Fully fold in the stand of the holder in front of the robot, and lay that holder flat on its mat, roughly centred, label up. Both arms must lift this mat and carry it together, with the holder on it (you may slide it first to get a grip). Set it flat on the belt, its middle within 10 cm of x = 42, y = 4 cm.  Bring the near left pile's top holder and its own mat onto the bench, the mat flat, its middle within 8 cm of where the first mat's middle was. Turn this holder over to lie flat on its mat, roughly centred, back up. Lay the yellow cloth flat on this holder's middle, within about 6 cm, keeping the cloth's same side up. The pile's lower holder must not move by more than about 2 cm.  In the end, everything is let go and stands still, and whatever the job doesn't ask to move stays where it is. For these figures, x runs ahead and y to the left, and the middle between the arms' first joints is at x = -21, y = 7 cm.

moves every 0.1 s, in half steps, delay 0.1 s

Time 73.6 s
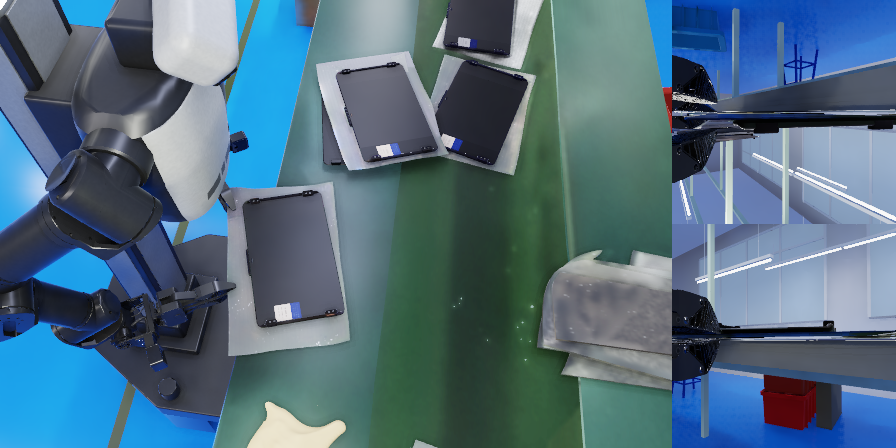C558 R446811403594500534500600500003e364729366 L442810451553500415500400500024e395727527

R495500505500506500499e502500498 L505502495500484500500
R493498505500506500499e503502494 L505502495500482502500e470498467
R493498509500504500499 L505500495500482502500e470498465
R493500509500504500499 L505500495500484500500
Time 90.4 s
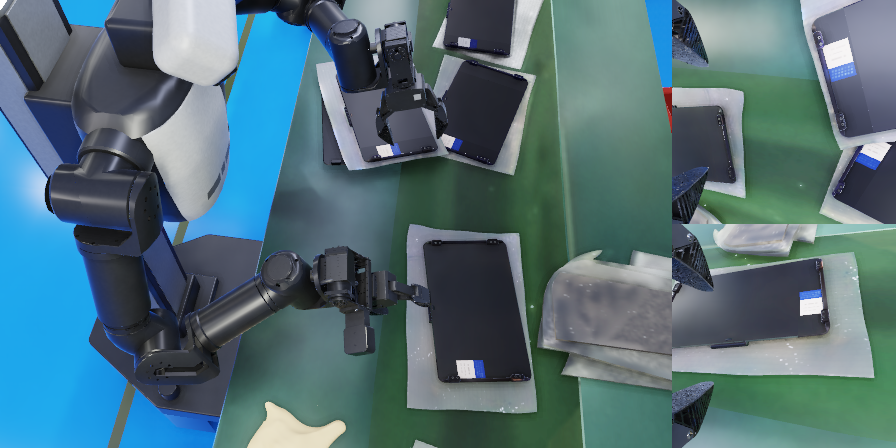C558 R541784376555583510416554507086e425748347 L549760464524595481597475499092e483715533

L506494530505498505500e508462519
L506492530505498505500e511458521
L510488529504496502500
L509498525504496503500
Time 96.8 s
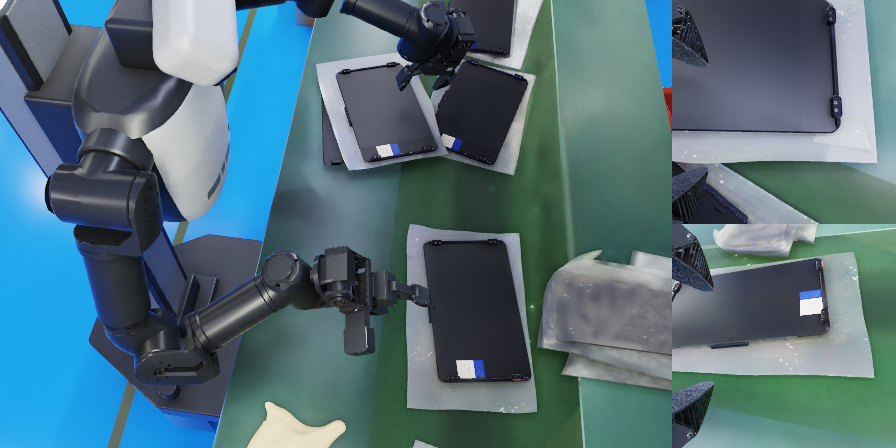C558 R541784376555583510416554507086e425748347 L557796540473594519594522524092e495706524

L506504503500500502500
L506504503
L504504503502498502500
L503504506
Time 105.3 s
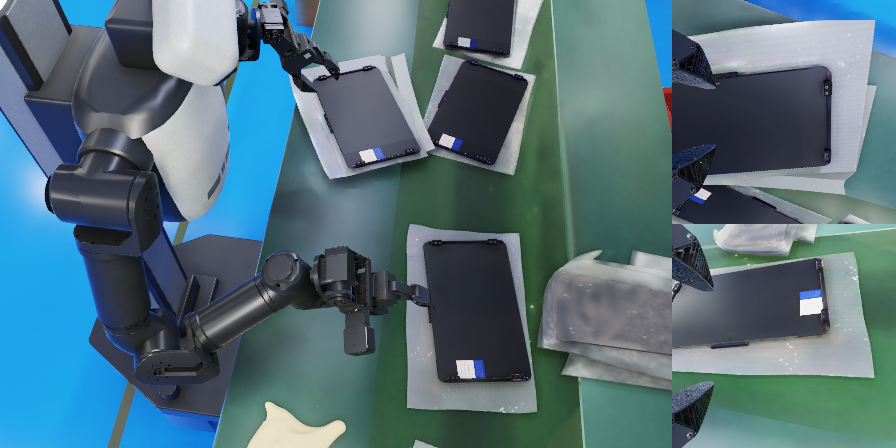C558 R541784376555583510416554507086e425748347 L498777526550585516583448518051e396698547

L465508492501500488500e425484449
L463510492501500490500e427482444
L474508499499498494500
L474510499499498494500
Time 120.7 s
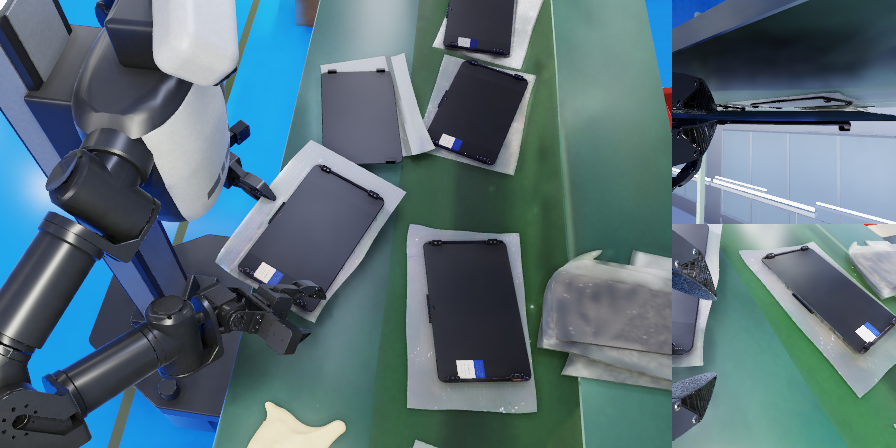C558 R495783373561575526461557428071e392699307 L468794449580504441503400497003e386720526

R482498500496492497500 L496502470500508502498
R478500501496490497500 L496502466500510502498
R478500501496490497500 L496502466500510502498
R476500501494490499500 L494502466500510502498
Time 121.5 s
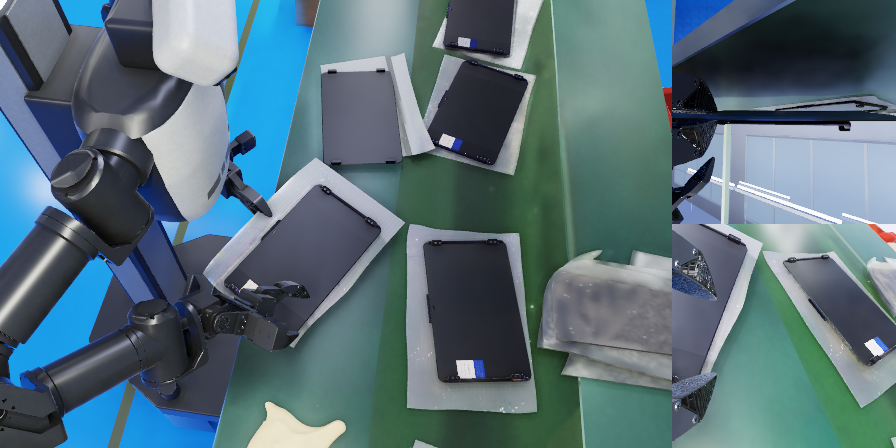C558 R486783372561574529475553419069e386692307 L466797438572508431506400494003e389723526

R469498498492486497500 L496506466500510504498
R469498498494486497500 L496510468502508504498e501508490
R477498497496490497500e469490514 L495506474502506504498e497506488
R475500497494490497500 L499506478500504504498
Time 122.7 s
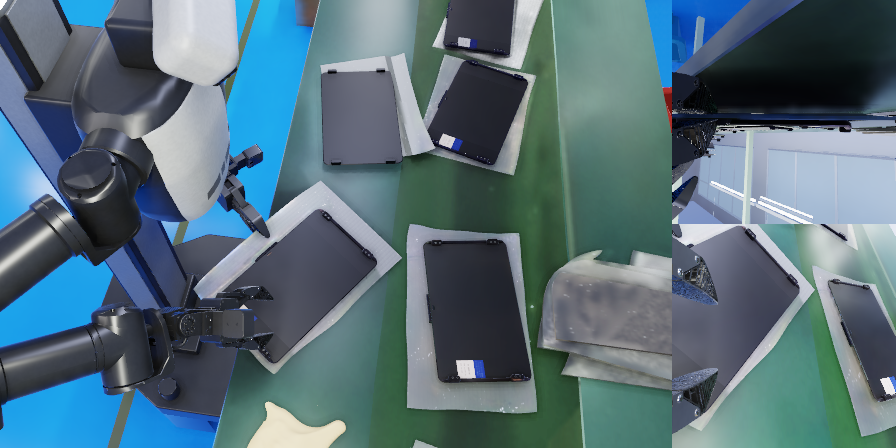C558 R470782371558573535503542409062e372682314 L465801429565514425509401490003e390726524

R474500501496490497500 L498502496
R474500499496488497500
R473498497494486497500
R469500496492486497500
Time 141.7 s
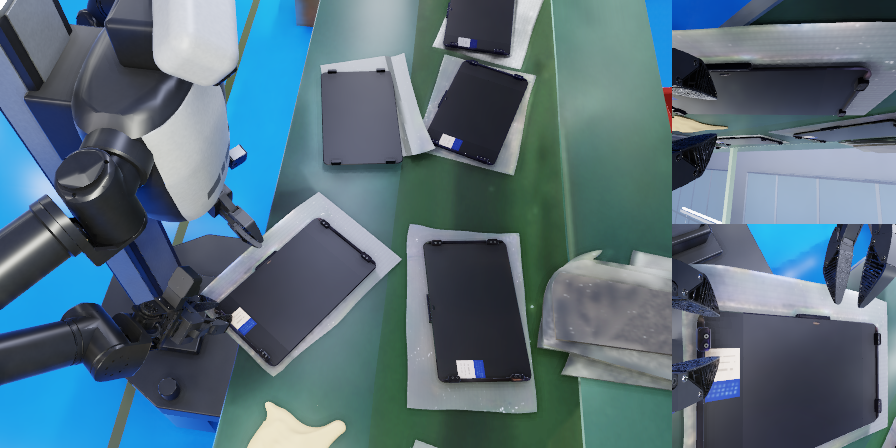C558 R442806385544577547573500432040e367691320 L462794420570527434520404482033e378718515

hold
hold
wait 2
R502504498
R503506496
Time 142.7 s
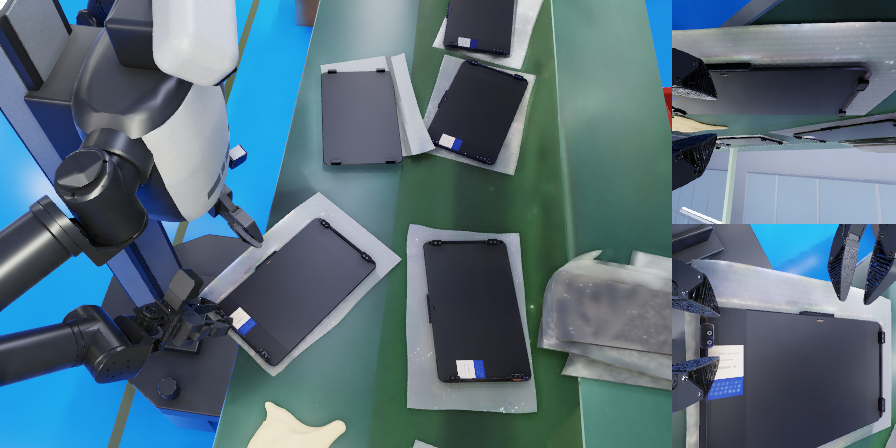C558 R442807385544577547573500432040e367692320 L462794420570527434520404482033e378718515

R500504502
R500504500
R500504500
R502504500
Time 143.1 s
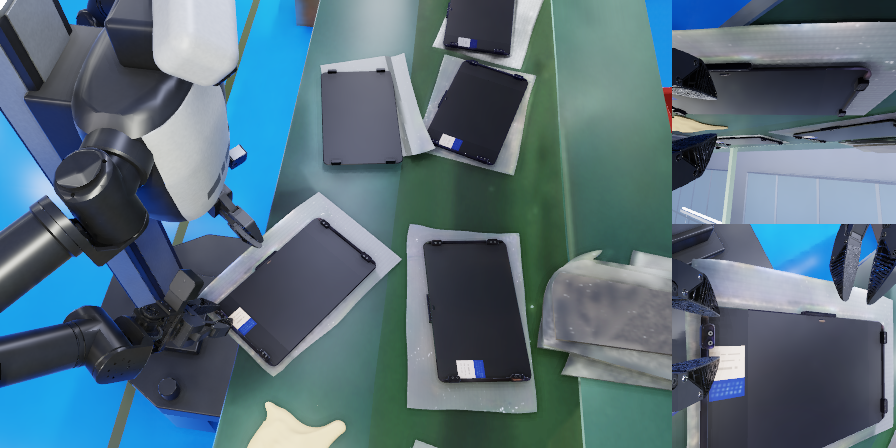C558 R442808385544577547573500432040e368693320 L462794420570527434520404482033e378718515

R502504500
R500506500
R500500500
R500500500
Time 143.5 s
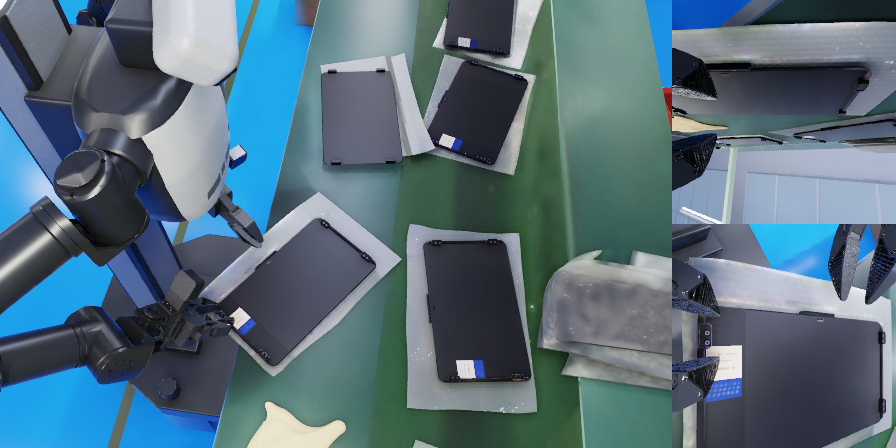C558 R443808385544576547573500432040e368693320 L462794420570527434520404482033e378718515

hold
hold
hold
R500500500500500500461
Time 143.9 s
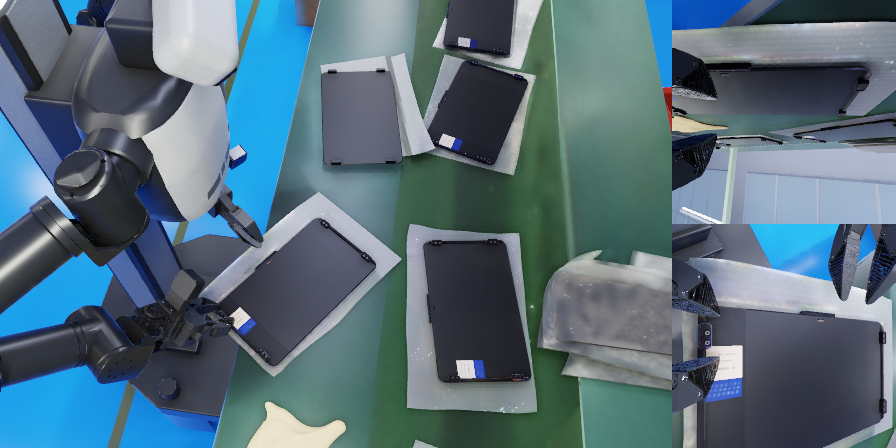C558 R443808385544577547573500432035e368693320 L462794420570527434520404482033e378718515

R500500500500500500461
R498502498500500500471
R498502498500500500477
R498502498500500500477
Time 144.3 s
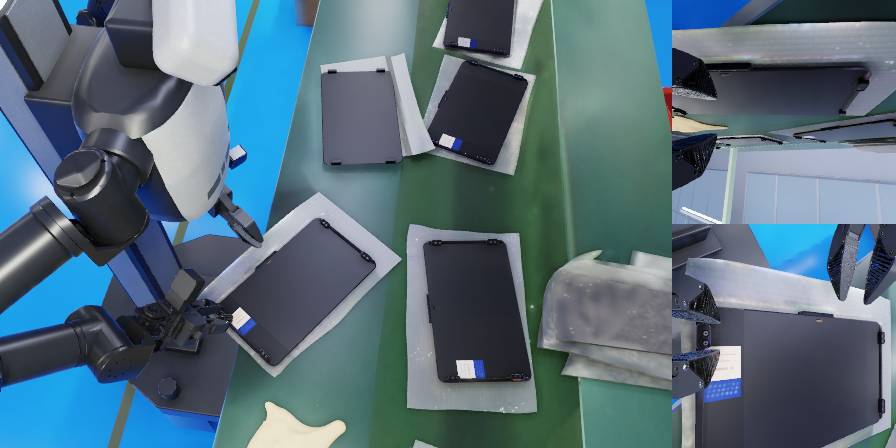C558 R443808385544576547573500432025e368693320 L462794420570527434520404482033e378718515

R500502498500500500477
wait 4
R500490498505500505490
R502478496512500513490
R502476498512500513490
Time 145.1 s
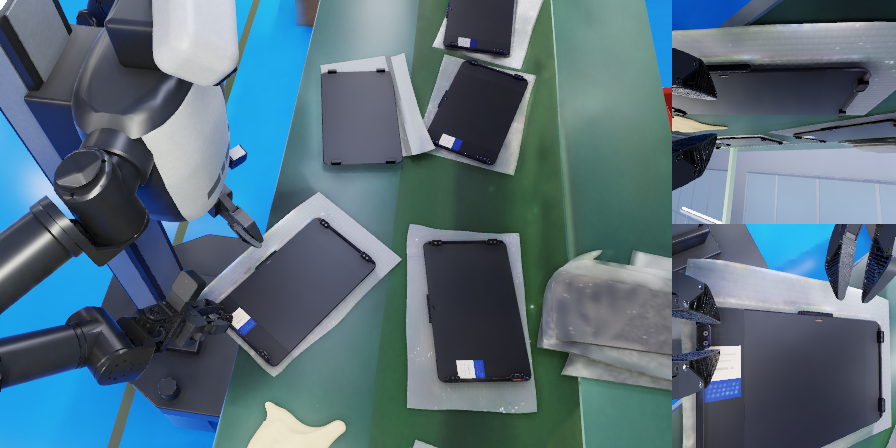C558 R443806385540576551573508432025e368692319 L462794420570527434520404482033e378719515

R503476496509500511490
R503472496512500513490 Le510504513
R503474496511498511490 Le512506515
R505474495511498511490 L498498498
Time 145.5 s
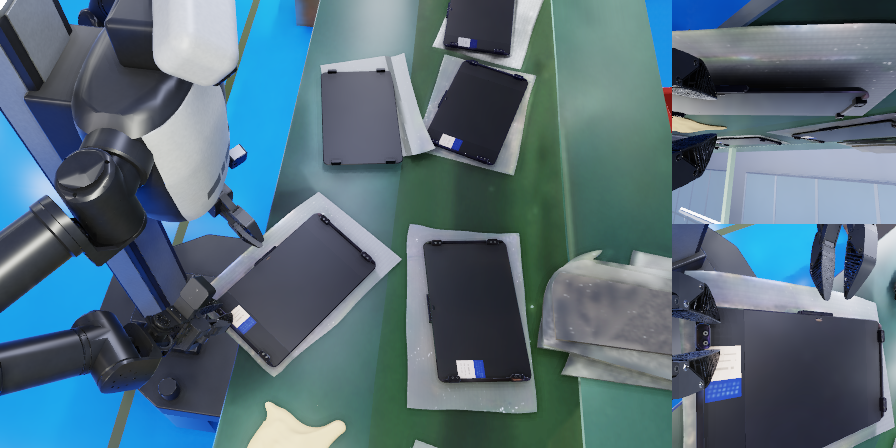C558 R443802384534575556572518433025e370689317 L462794420570527434520404482033e379719516

R506472497514500514490 L498496500
R508476497511500511490 L498496500
R504486500505500505490 L507502493
R502494500 L516506486
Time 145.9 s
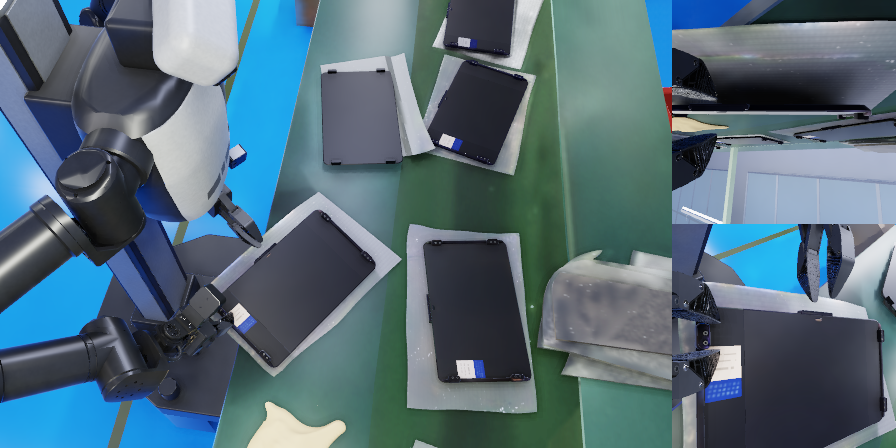C558 R444798383528574561570528434025e371688316 L462794420570527434520404482033e380720516

R502496502 L524506479
L524506479
L522506479e522528497
L520506481e524526501
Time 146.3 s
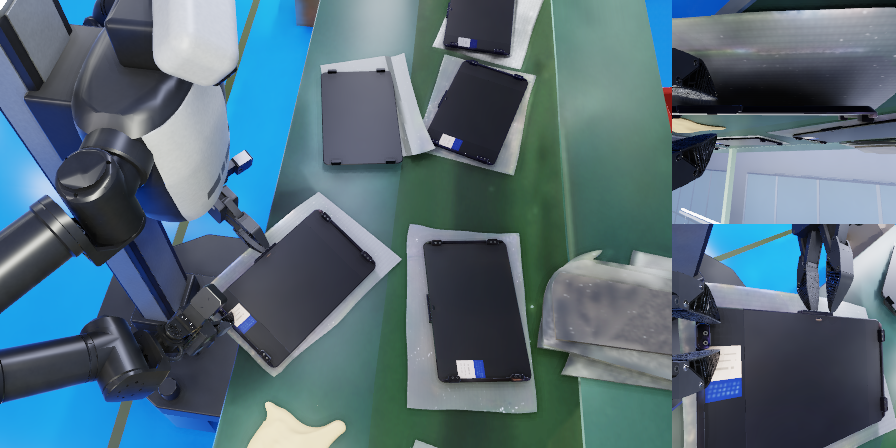C558 R444798383528574561570528434025e371688316 L466795416571527435520404482033e381723513

L520506480
L520508481
L522506479
L522506479
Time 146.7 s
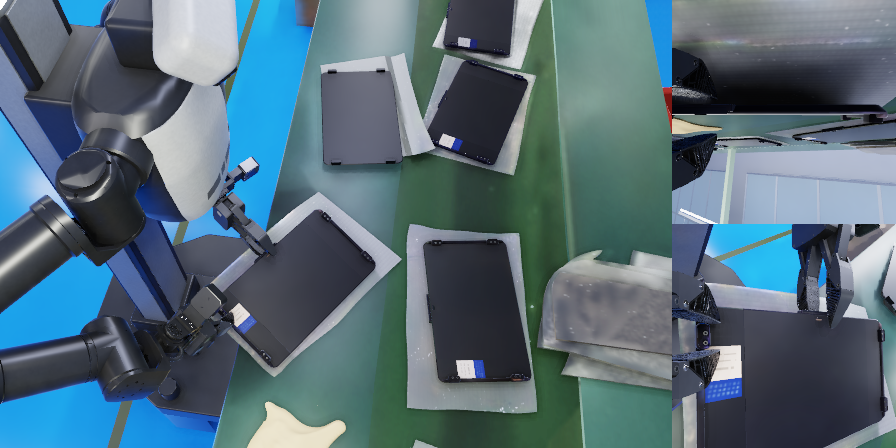C558 R444797383528574561570528434025e371688316 L471797412570527434520404482033e385728511

L524506479e526526495
L522508481e528526501
L520504480
L520502480
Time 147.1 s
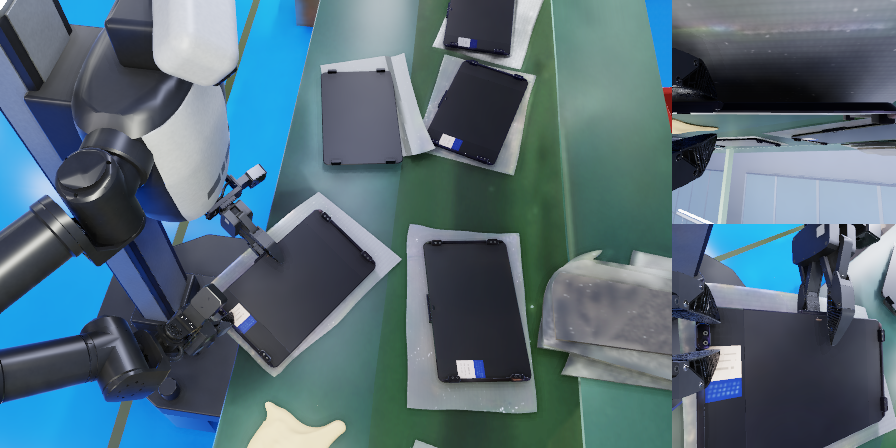C558 R444797383528574561570528434025e371688316 L474798408570527434520404482033e388732509

L522498479
L516498486
L507506495500500500484e521514510
L500512500500500500484e524512515
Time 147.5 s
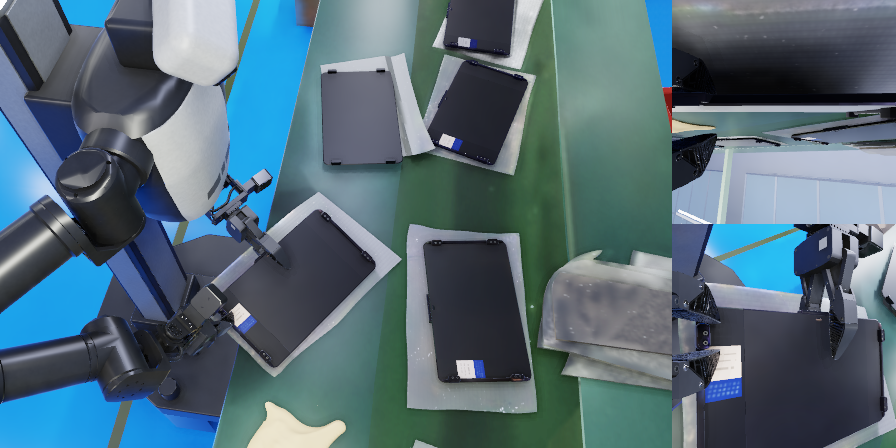C558 R444797383528574561570528434025e371688316 L478798405571527435520404482030e390734508

L496514500500502498471
L496512502500502498479
L498504500500500498488
L498500500500500500494
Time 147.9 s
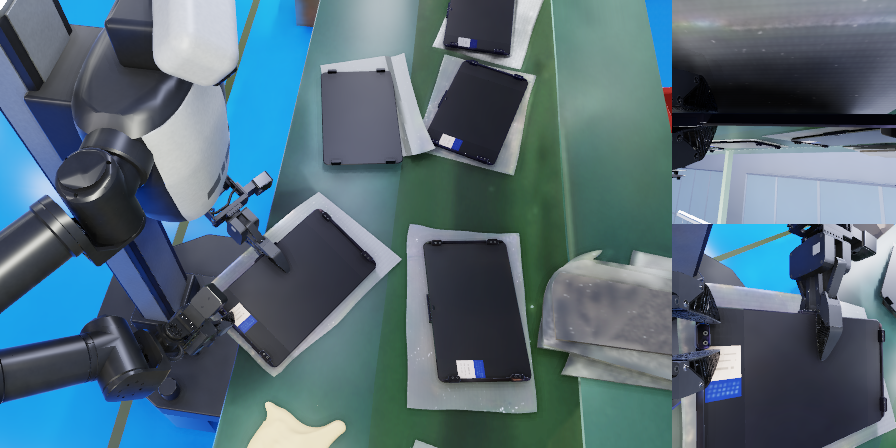C558 R444797384528574561570528434025e371688316 L477801406570526434519404482008e392736509

R498502500500500500522 L498502500500500500494
R498502500500500500522 L498502500500500500494
R498502498500500500520
R500502496500500500509
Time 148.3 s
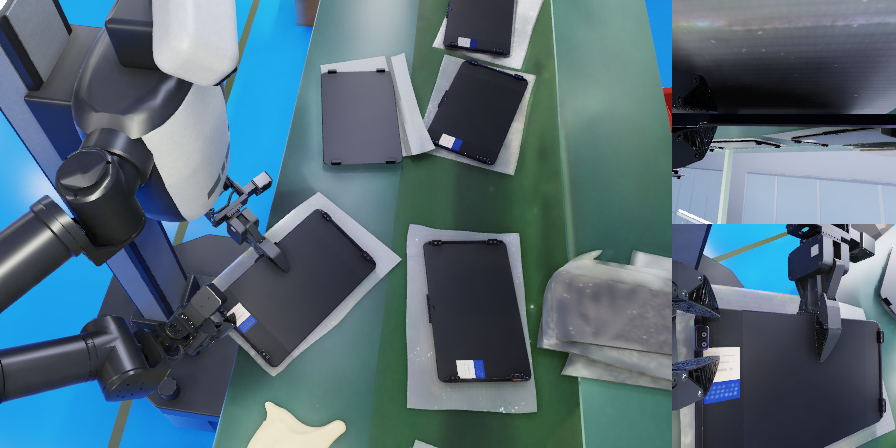C558 R444797384528573562570528434044e371688316 L477801406571526434519403482008e392736509

hold
hold
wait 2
R497492492
R492482485
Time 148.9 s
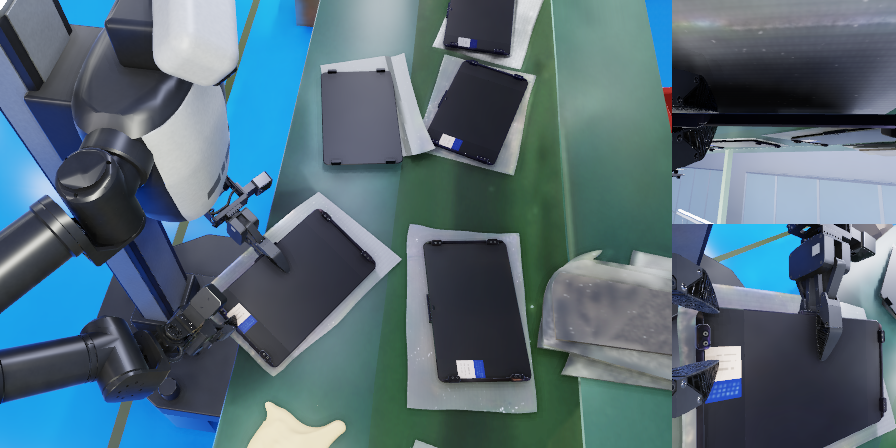C558 R444797383528573562570528435046e370687317 L477801406571526434519403482008e393736509

R490478481498500498500e472476521
R490478481e473476523 Le514504512
R492478483 Le516506512
R492478483
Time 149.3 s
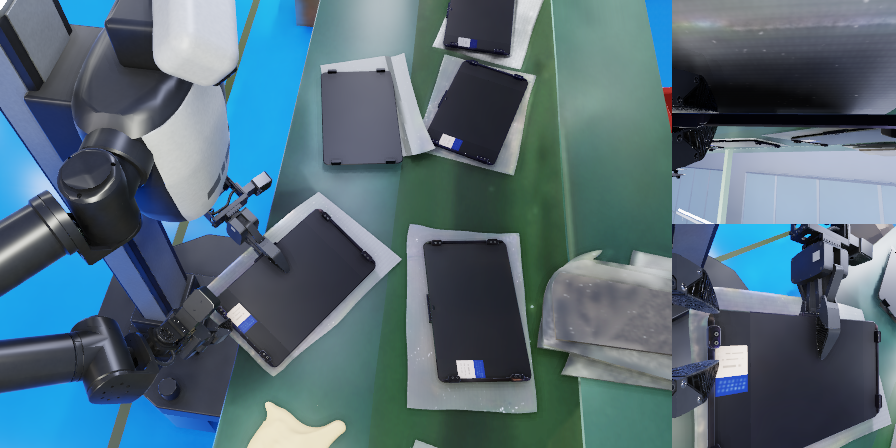C558 R442792379529574561570527434046e365682320 L477801406571526434519403482008e394736510

R490480481498504496500
R488482481495506493500
R482484482495506493500
R482482482495506493500
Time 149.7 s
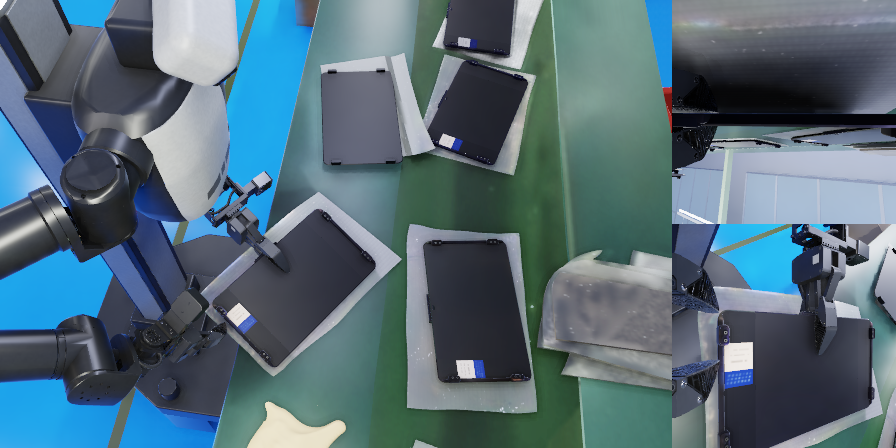C558 R440788376534573559570522432046e361677325 L477801406571526434519403482008e394737511

R481484480495506493500
R488492487498504496500 Le513504510
R488494487496504497500 Le513504510
R488490485495504493500
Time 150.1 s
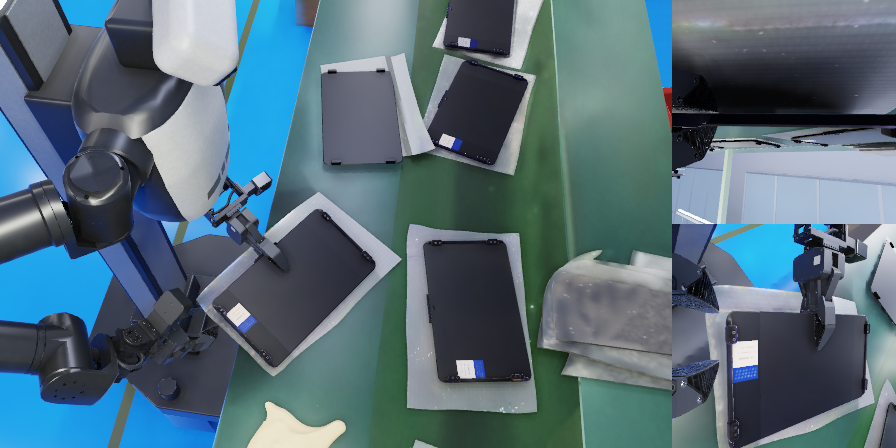C558 R438785373540573555569516429046e356671331 L477801406571526434519403482008e395737511

R486490484495506493500
R486492484495506495500
R488492487495506495500
R488494487495504495500
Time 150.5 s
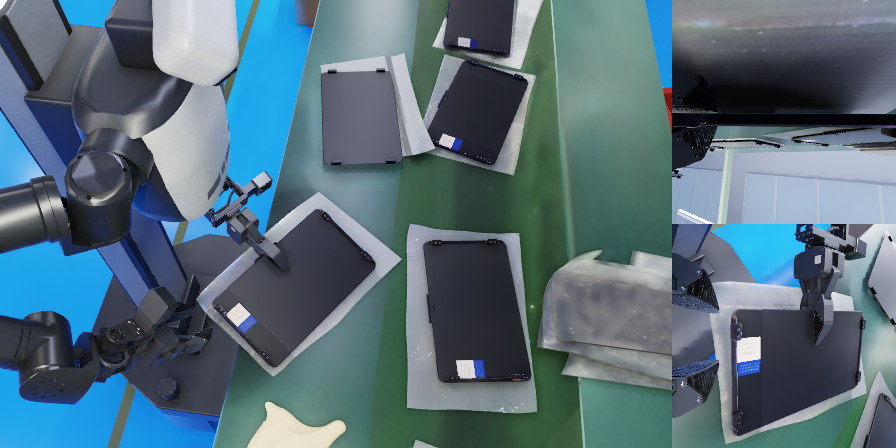C558 R436783370545573552567511427046e354668336 L477801406571526434519403482008e396737512

R491496491
R481486478493508489500 L500482500
R472472465489514479500e471470574 L502464500
R469488474493512491500e479480557 L502468500
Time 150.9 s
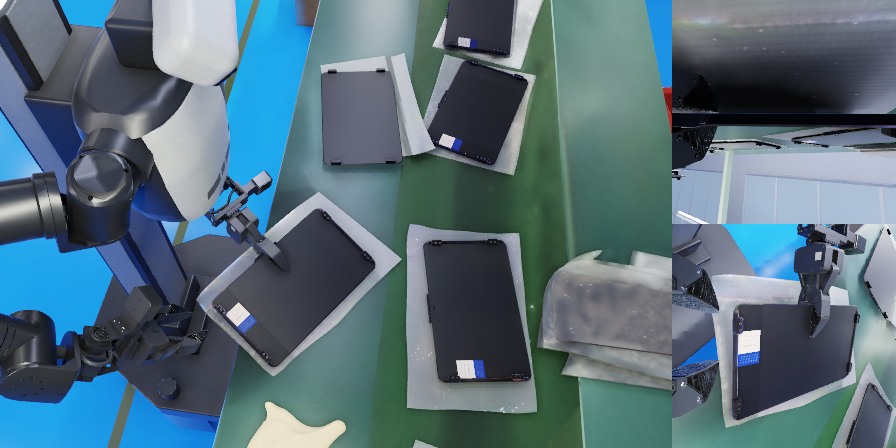C558 R433779366554570547564501423046e352665341 L476800406570529434521404480008e396737512

R487500490 L506476499
L508482499
L508484499
L510482499
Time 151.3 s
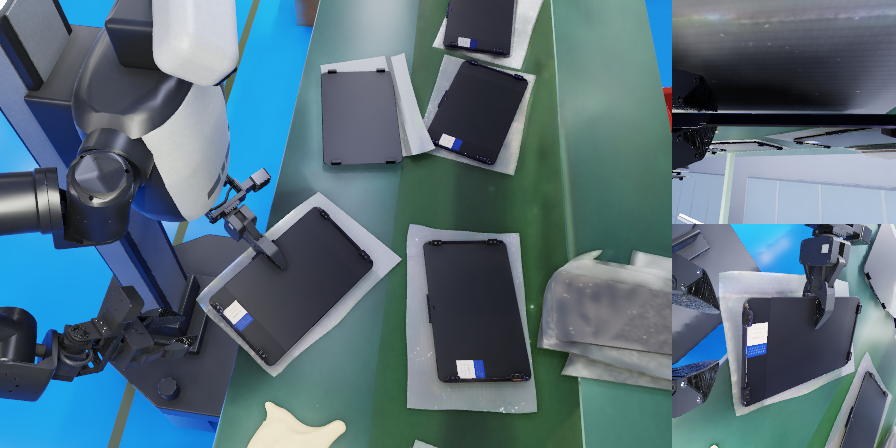C558 R431779365555570545563500422046e350663346 L476798406570528434521404481008e395736514

L510482499
L508486497
L504494500
L502496500
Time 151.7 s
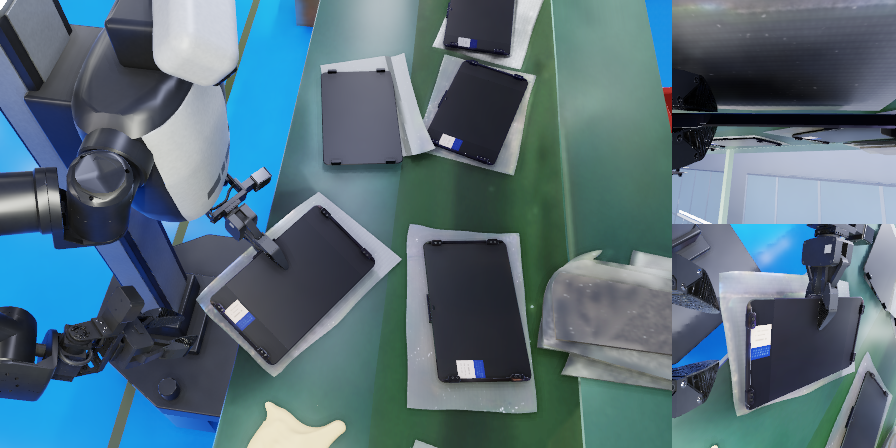C558 R431779365555570544563500422046e350663346 L477797406570527434520404481008e395736514

hold
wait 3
R502500498 L510492503498500498494
R502500498500502502500 L519484506496502497494
R504500498 L525482509495502495494
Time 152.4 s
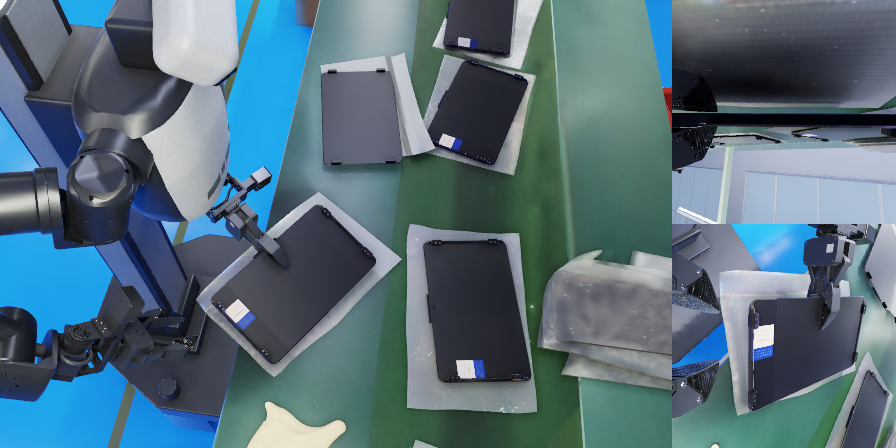C558 R432780365555571544562500422046e350663346 L478795406570525433519403484008e396736514

R506500497 L525482511497502494494
R505500495500502502500 L523482509497502494494
R506500497500504502500 L523482509495502495494
R506498497 L525482511495500495494
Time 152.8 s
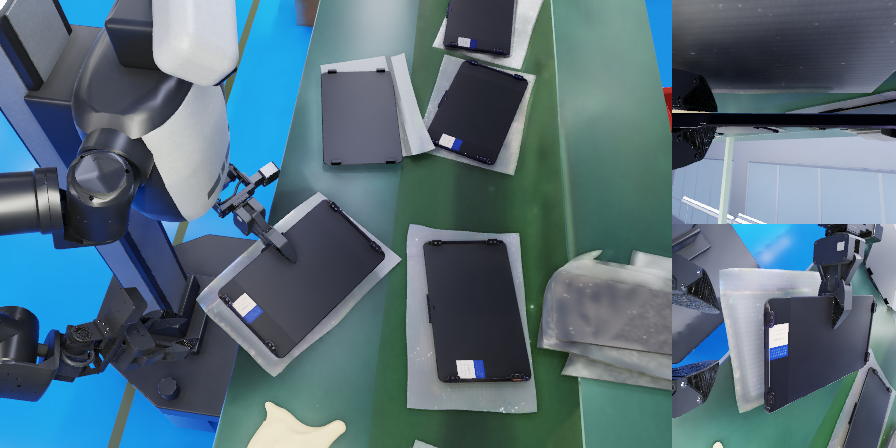C558 R433779364555571543561501421046e350663346 L483791408571520432515402487008e398737517

R504500498 L521486510
R504500498498502502500 L521486508499502494494
R504500498 L521486508501502492494
R506498497500502502500 L525484511501502492494
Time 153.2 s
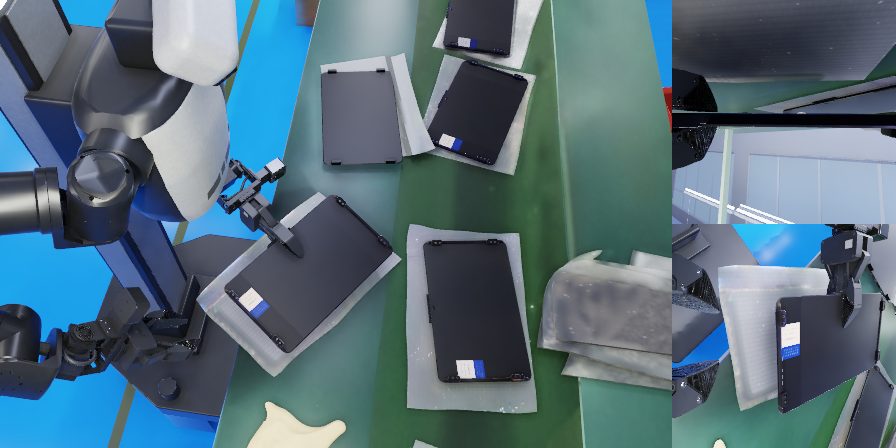C558 R433779364555572542560501420046e350663346 L486788409571517432511401487008e400737519

R503502496500504502500 L525482511501502492494
R503500496 L527482511503502492494
R503500496500504502500 L525482511503500492494
R505500495 L525482511501500492494
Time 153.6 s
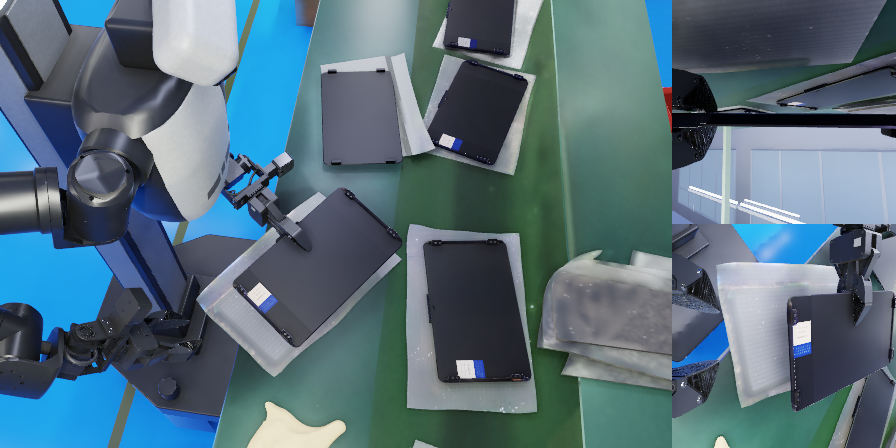C558 R434779363555573541558502419046e350662346 L491785411571514431506401486008e403737520

R506500497 L521488510501502494494
R504500498500502502500 L523486509503502494494
R506500497 L523484509505502491494e504500503
R506498497500502502500 L525482511505500491494e502500502
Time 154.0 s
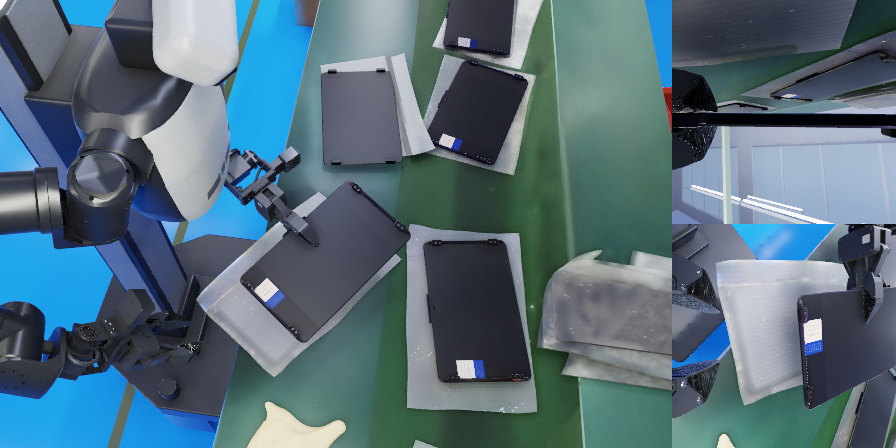C558 R435779362555573540557502418046e350662346 L495781413571511430500401484008e405737522

R505500495 L528484513505500491494
R506500497500502502500 L525484511505500491494
R506500497498504502500 L525484511505502491494
R506498497 L525484511505502491494
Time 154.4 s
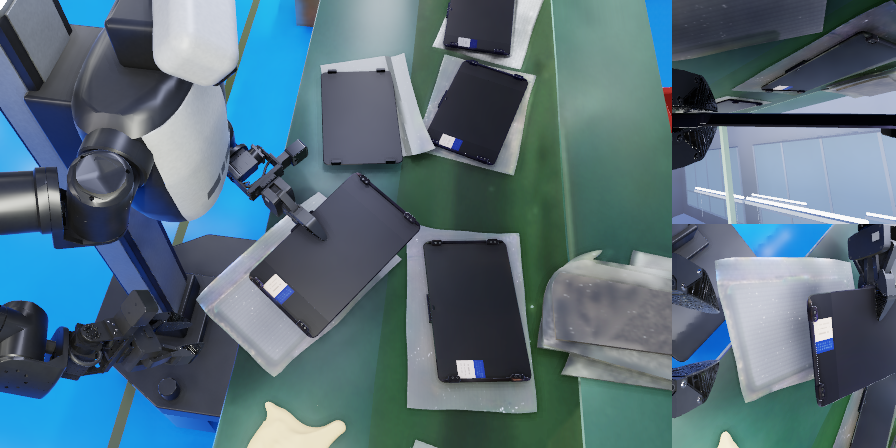C558 R436779361555574539555502417046e350662346 L500778415571509430494402481008e406737523

R504498498 L523488509505500493494
R502500496500502502500 L523486509505500493494
R504500498 L523484509505502491494
R506500497500502502500 L528482513505502489494
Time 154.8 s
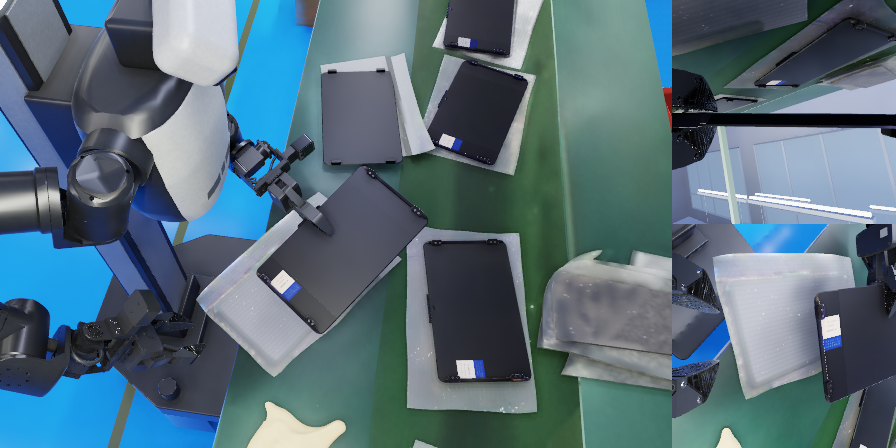C558 R436779361555575538554503416046e350662346 L504775416571508430490403479008e408738524

R506500497 L528484513505500491494
R506500497500504502500 L527482511505500491494
R506500497 L527482511505500489494
R506498497 L527482511505502489494
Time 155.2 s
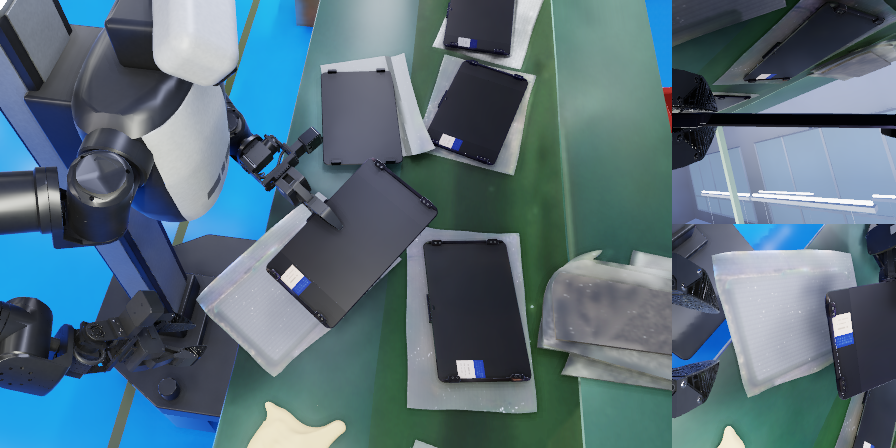C558 R437779360554575537553504415046e350662346 L508772418571505430483404476008e411738526

R505500495 L521486510505502493494
R505500495500502502500 L524486511505500493494
R506500497 L525484511505500491494e506502501
R506498499500502502500 L527482511505500489494
